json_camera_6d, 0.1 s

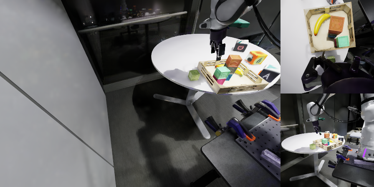R 454 -222 677, 33 68 65, -11 71 -69, 88. Camera 543, -8 -69 -72
{"arm": {"position": [0.454, -0.222, 0.677], "rotation": [0.936, -0.160, -0.312, -0.109, 0.714, -0.692], "gripper": 0.088}}

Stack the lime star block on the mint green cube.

{"arm": {"position": [0.398, -0.203, 0.712], "rotation": [0.988, -0.118, -0.100, 0.014, 0.713, -0.701], "gripper": 0.088}}
